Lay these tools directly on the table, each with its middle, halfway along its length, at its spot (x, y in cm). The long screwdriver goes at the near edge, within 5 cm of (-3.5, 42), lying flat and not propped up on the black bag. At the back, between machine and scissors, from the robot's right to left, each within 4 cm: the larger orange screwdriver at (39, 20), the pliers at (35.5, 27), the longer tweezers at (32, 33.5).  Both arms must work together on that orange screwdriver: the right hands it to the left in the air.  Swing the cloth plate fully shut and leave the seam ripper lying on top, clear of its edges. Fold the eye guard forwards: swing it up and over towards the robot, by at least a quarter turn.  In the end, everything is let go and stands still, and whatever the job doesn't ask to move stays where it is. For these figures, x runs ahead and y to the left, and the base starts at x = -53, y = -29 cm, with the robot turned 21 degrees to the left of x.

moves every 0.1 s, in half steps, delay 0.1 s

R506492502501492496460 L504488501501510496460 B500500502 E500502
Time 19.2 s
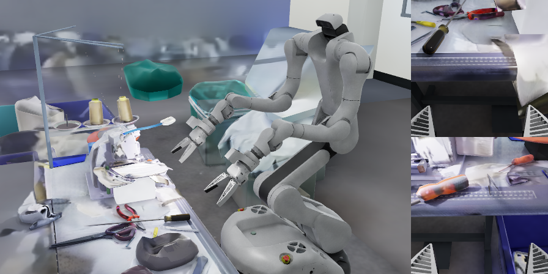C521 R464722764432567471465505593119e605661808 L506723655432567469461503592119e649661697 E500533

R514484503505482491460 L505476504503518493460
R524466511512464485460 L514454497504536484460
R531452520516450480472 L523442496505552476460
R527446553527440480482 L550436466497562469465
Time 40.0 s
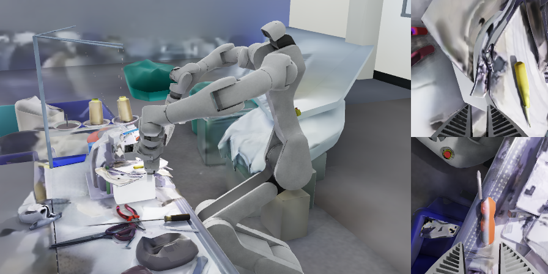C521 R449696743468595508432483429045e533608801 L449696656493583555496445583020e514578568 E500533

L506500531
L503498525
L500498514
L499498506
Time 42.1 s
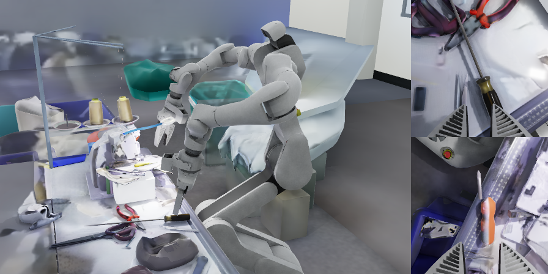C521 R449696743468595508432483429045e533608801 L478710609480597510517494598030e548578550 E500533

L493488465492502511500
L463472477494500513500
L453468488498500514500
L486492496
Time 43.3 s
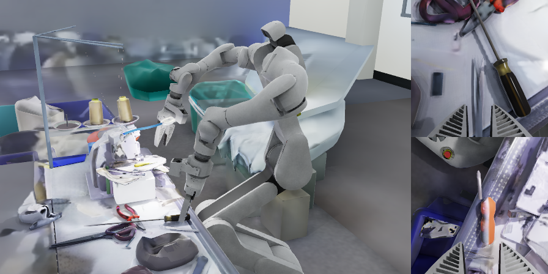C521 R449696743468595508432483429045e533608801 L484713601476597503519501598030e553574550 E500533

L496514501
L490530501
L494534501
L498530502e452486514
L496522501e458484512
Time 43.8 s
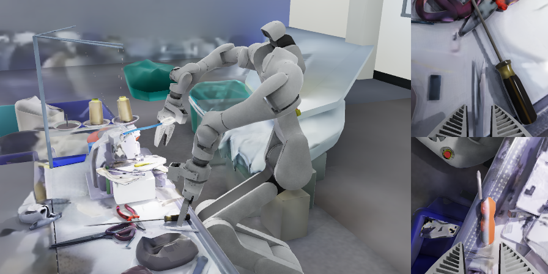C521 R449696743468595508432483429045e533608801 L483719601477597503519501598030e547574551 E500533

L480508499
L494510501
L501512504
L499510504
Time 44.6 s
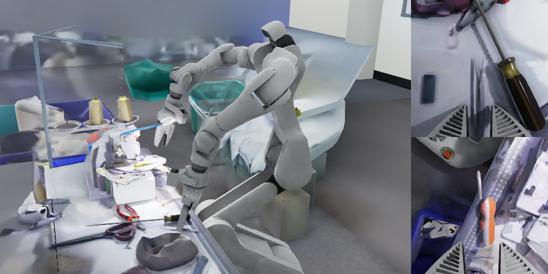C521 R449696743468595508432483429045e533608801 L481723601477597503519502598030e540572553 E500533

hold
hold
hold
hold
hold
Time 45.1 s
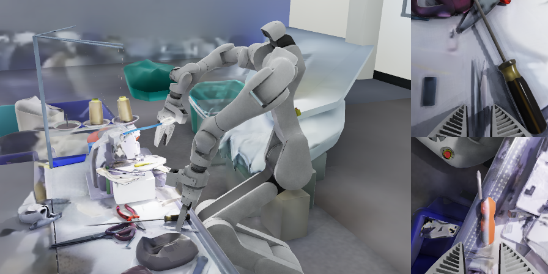C521 R449696743468595508432483429045e533608801 L481723601476597503519502598030e539571554 E500533

hold
hold
L500502500
hold
L500502500
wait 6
L500502500498500500470
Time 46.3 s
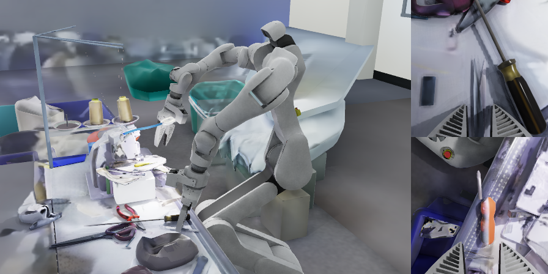C521 R449696743468595508432483429045e533608801 L481724601476597503519501598030e538571554 E500533

L500502500498500500470
L502502500500500498487
L504500501500500498487
L504500499500500500487
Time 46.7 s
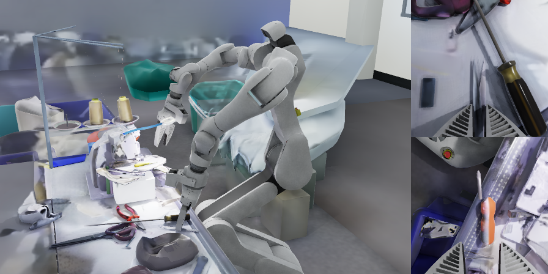C521 R449696743468595508432483429045e533608801 L480724601476597503519502598014e538571554 E500533

L504502499
hold
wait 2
L500486500
L498472500
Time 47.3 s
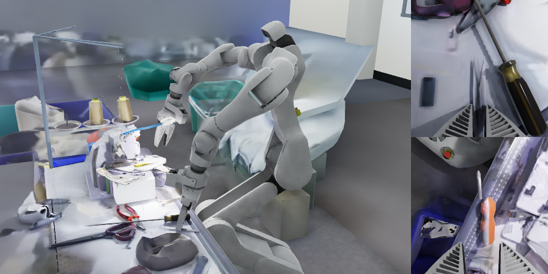C521 R449696743468595508432483429045e533608801 L481723601476597503519502598014e538571554 E500533

L467458508500496500490
L442452514500490502490
L409464516499486504490
L390482521499480504490
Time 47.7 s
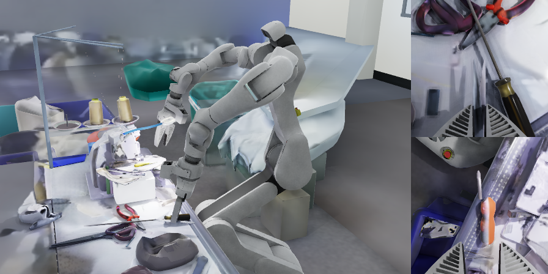C521 R449696743468595508432483429045e533608801 L473716604476597502514501599014e534567556 E500533

L382492522499478504490
L382494524499480504490
L379498518497480504490e426518557
L375500513497478504490e430528557
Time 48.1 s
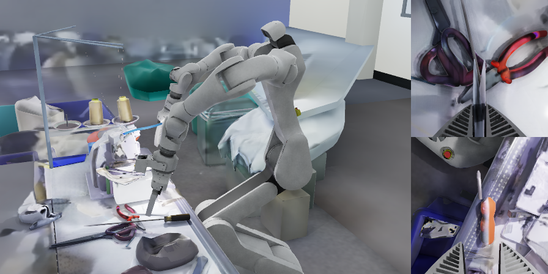C521 R449696743468595508432483429045e533608801 L448712609473596498499501600014e517565567 E500533

L388514505500478500490
L385516501500480502490
L379516498500480502490
L379518496500478502490
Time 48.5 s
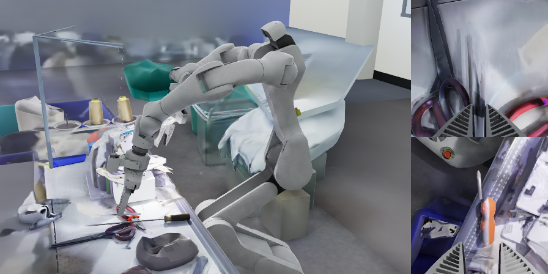C521 R449696743468595508432483429045e533608801 L422713608472596493482502598014e504571581 E500533

L391518497500482502490e452562586
L407518500500484502490e459568591
L448536493498488500490
L469538508
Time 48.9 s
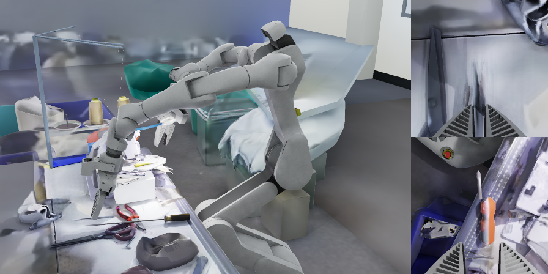C521 R449696743468595508432483429045e533608801 L400716606472595488469503595014e494582598 E500533

L487534508
L495528505
L500516502
L500506502
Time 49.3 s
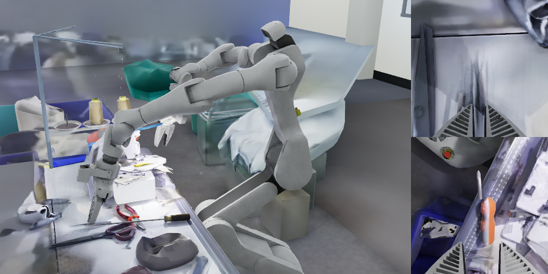C521 R449696743468595508432483429045e533608801 L398722607472595488468502595014e492589607 E500533

hold
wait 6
L498498500500498500514
L498498500500498500512
L502500502500500500511
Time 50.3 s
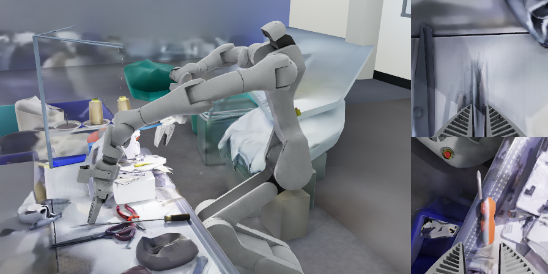C521 R449696743468595508432483429045e533608801 L397722607472595488468502595014e492589607 E500533

hold
hold
L496496499
hold
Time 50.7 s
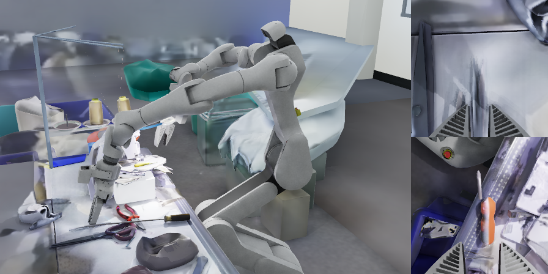C521 R449696743468595508432483429045e533608801 L398723607472595488468502595025e492589607 E500533

L504484503
L510472503
L520460501502518498500
L530454500503536496500
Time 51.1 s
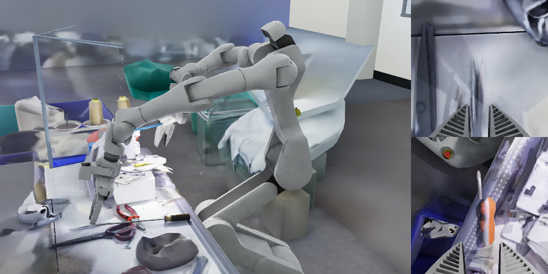C521 R449696743468595508432483429045e533608801 L399719608472595489471502596025e493585603 E500533

L545460496501556494500
L555466499501572494500
L563470498499578492500e527454449
L565468499499580490500e526458457
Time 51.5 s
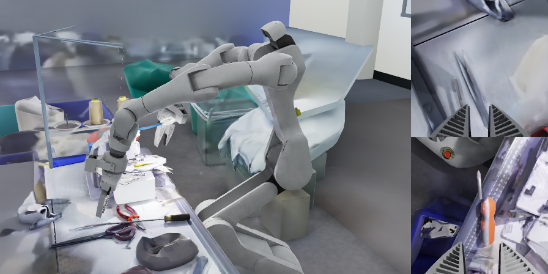C521 R449696743468595508432483429045e533608801 L409712608473596502515503599025e497574592 E500533

L572478502499582490500
L572480502497582492500
L563480511497582494500
L561482512497584496500
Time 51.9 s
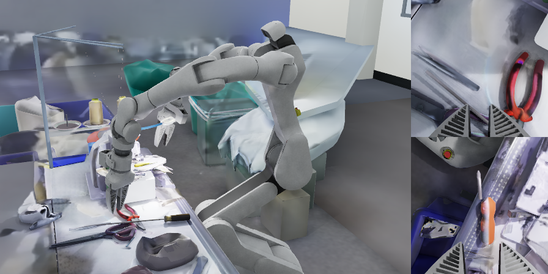C521 R449696743468595508432483429045e533608801 L426708606484598512569502573025e501567586 E500533

L563490514497584496500e515486482
L563496514496582497500e513492482
L569508513494582497500
L571510516494584497500
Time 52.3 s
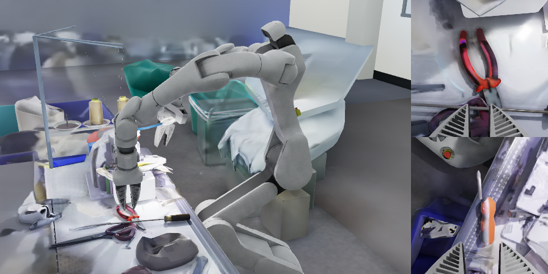C521 R449696743468595508432483429045e533608801 L437707605494599514596502527025e503564584 E500533

L570508518494584499500
L571510516494584499500
L571510516494584499500e508498489
L573512514494584501500e510498487
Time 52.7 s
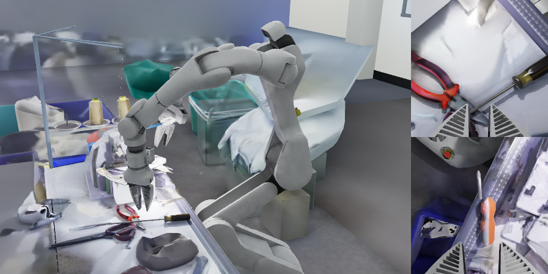C521 R449696743468595508432483429045e533608801 L450709605502600509591502459025e504561584 E500533

L577518512496582501500
L573514514497584504500
L565510513497576504500
L559508512498566502500
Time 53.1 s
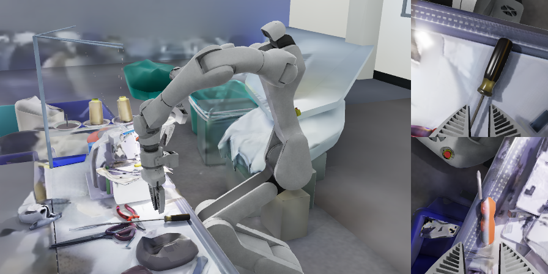C521 R449696743468595508432483429045e533608801 L461712606502600503552502414025e506560583 E500533

L541506508498546502500
L530504504500530502500e508498489
L516502500500514500500e506502489
L508502501
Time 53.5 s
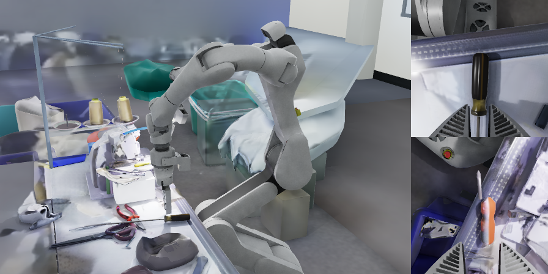C521 R449696743468595508432483429045e533608801 L467713608501600502524501403025e506558582 E500533

L506504499
L504502497
L503502496
L503502496
L502502498
hold
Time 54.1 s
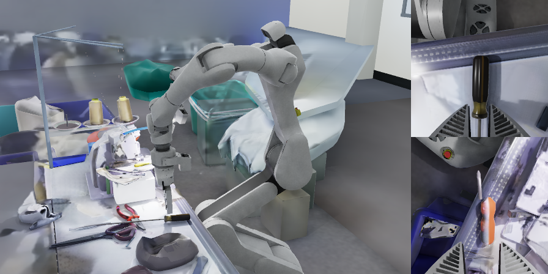C521 R449696743468595508432483429045e533608801 L467713608501600502523502403025e507558582 E500533

hold
hold
L510518501500504500519
L518536504500506500519
L519538507500504500509
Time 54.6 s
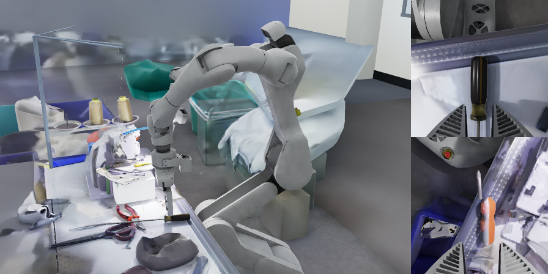C521 R449696743468595508432483429045e533608801 L468714607501600502522501403034e506559582 E500533

L518532504
L512524502500502500500
L508520501
L504516501
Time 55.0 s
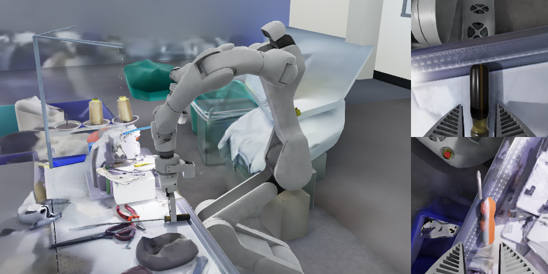C521 R449696743468595508432483429045e533608801 L471720608502600501520501402042e505562582 E500533

L502514500
L500512498
L498510498
L498506498
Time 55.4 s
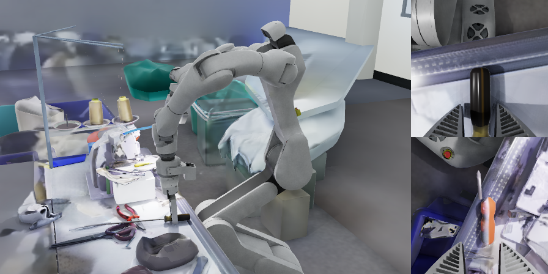C521 R449696743468595508432483429045e533608801 L472723609502600502520501402042e504564582 E500533

L498504498
hold
hold
L498502498500500502460
L500500500500500502460
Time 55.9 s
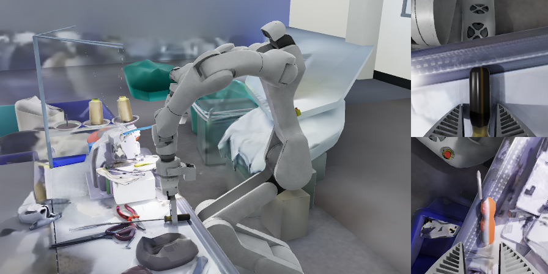C521 R449696743468595508432483429045e533608801 L471723609502600501520501402034e504564582 E500533

L500500502500500500475
L500500500500500500476
L500500500502500500476
L502486500
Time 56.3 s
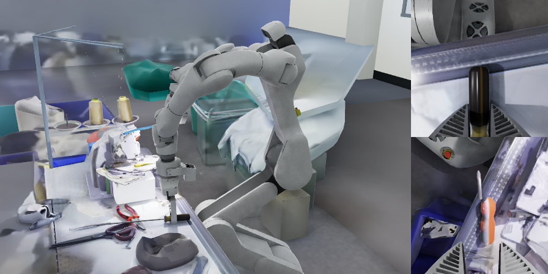C521 R449696743468595508432483429045e533608801 L471723608501600501520501402026e505564582 E500533

L502470500
L502462502500484500490
L502462500498466500490
L496464497498448502490
